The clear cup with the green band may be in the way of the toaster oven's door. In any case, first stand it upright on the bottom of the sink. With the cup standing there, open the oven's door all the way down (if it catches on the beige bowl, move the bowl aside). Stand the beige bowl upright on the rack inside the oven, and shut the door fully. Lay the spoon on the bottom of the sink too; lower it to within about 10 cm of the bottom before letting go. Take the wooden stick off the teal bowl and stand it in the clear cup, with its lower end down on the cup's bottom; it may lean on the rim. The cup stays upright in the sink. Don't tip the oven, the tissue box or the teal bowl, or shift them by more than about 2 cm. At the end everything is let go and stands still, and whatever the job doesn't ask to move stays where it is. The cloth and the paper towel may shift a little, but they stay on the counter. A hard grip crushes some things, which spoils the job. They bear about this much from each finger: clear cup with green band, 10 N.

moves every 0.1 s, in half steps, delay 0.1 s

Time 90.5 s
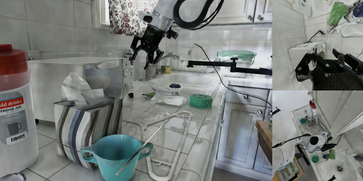C513 R505519450465589529575545452066e616409381

R593512515491518481500
R597514513490518480500
R605518519489520477500
R587510513491516481500
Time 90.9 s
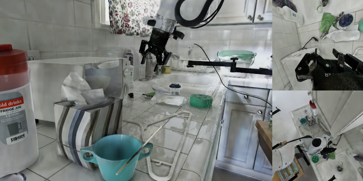C513 R516523454478594527575534444066e618408381

R586512518491516481500
R586514520491518479500
R593516525490520476500
R591522538489526470500
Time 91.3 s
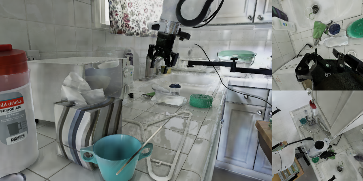C513 R528526458490597524573523435066e618409383

R585530547487530466500
R554524534490522476500
R527530537488524476500
R513536539487528473500
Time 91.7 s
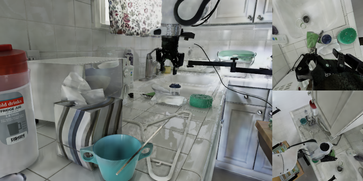C513 R538530465508598520566510425066e615411387

R494540545485534469500
R477542552485538467500
R463544552485538467500
R458542548487534471500
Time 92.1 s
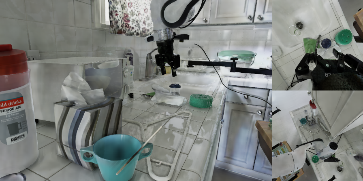C513 R539534471526596510551495414066e607418396

R458536541488528476500
R467524528491518486500
R472516522491514489500
R476508512491514491500
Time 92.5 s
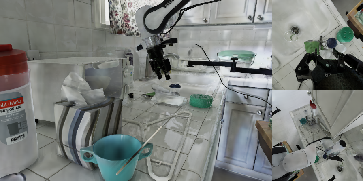C513 R536539477537593504540487409066e597429404

R479504509491514491500
R478504506490512493500
R478508504489512495500
R478510504489512495500
